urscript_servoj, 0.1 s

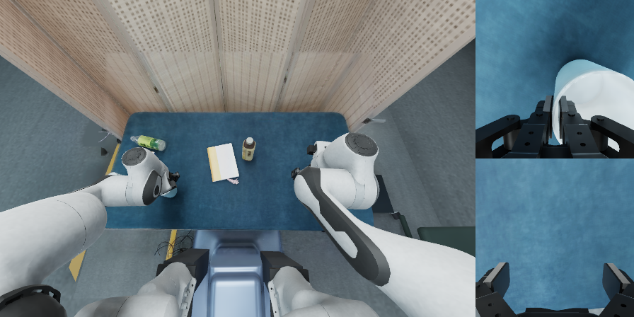R joints 11 -16 -17 -149 -7 133 -39, 419 -292 216, 0 0 -100, -12 -99 0, 80. L joints 6 1 2 -153 6 152 107, 408 314 96, -3 4 -100, -51 86 5, 5. Camera 239 -21 870, 38 2 -93, 4 -100 0
servoj([0.1839, -0.2757, -0.2955, -2.5942, -0.1140, 2.3281, -0.6817]) # right
rq_move(16) # right
servoj([0.1107, 0.0179, 0.0326, -2.6664, 0.1063, 2.6603, 1.8747]) # left
rq_move(239) # left

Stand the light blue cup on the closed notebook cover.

servoj([0.1102, 0.0083, 0.0305, -2.6677, 0.1051, 2.6523, 1.8734]) # left
rq_move(254) # left
